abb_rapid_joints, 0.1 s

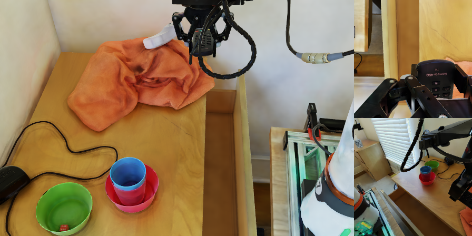R joints -10 -8 -35 -137 3 120 40, 318 -288 214, -7 22 -97, 100 6 -6, 52. Camera 267 442 774, 10 -67 -74, -99 -15 0
MoveAbsJ [-9.5,-7.5,-35.4,-136.7,2.7,119.8,40.4], vmax, fine, tool0;
g_MoveTo 52.0;

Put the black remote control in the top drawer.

MoveAbsJ [-10.8,-11.0,-37.5,-142.7,5.7,121.7,36.7], vmax, fine, tool0;
g_MoveTo 11.6;
